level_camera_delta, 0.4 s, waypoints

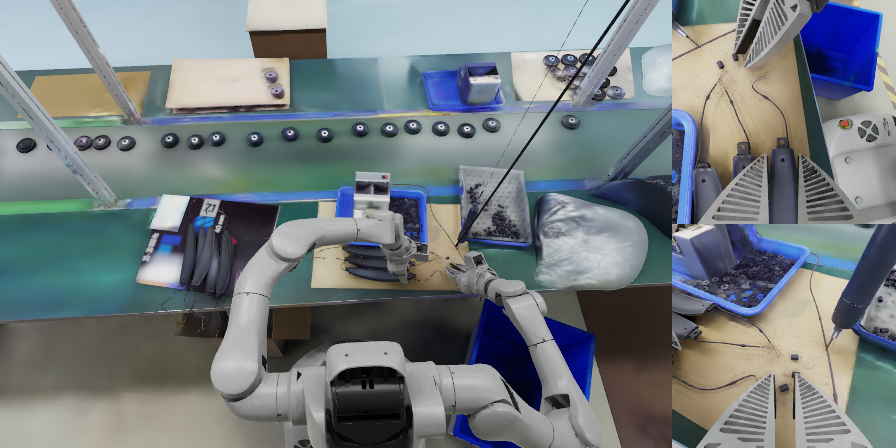R 372 1322 559, -24 77 58, 93 1 38, 22. L 212 1308 529, 27 96 -4, -14 0 -99, 34. Camera 1341, -2 87 49, 100 2 0

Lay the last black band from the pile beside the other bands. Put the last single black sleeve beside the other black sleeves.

R518475495500502500501 L483450503500501500499
